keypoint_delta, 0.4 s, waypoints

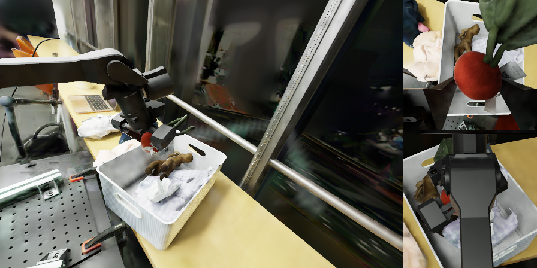R -93 301 416, 26 91 32, 88 -9 -46, 66. Camera 545, 11 48 87, 98 -22 0

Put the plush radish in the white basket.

R533595498471509437398531472
